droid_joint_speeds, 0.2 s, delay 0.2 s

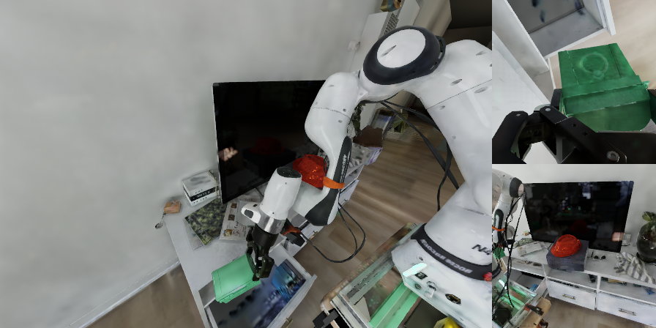R joints 4 46 34 -133 -75 179 26, 434 -242 601, 37 14 -92, 18 96 22, 81. Camera 579 -36 1157, -40 -75 -53, -89 45 4

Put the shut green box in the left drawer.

[0.26, 0.16, -0.13, 0.08, 0.02, -0.22, 0.01, 0.53]
